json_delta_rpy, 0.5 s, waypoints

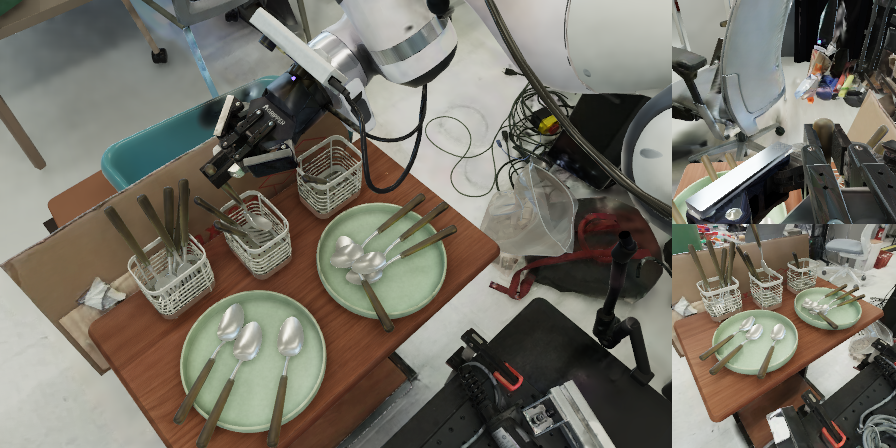R 666 90 274, -2 96 -27, 100 2 -1, 15. Camera 236 252 822, 42 -35 -84, -64 -77 0

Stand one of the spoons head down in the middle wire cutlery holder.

{"arm": {"position": {"x": 5.4, "y": -8.6, "z": -66.8}, "rotation": {"roll": 0.4, "pitch": -0.6, "yaw": 0.1}, "grip": 0.00}}
